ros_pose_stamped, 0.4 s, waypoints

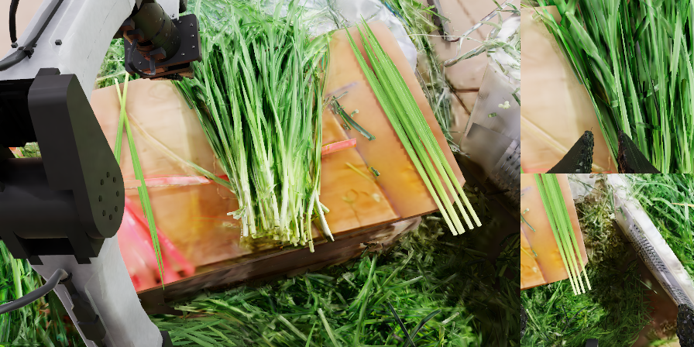R 270 -248 309, 46 2 -89, 3 -100 0, 94. L 435 213 118, 22 -9 -97, 12 -99 12, 18. Camera -7 16 688, 43 12 -89, 5 -99 -10
right_pose: {position: {x: 0.2696, y: -0.2481, z: 0.3090}, orientation: {x: -0.971, y: -0.014, z: -0.237, w: 0.006}}
right_gripper: {position: 0.0940}
left_pose: {position: {x: 0.4351, y: 0.2125, z: 0.1184}, orientation: {x: 0.991, y: 0.064, z: 0.108, w: 0.052}}
left_gripper: {position: 0.0179}

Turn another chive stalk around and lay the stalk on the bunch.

right_pose: {position: {x: 0.2696, y: -0.2481, z: 0.3092}, orientation: {x: -0.971, y: -0.014, z: -0.237, w: 0.006}}
left_pose: {position: {x: 0.4661, y: 0.3069, z: 0.1024}, orientation: {x: 0.993, y: 0.037, z: 0.113, w: 0.015}}
left_gripper: {position: 0.0184}
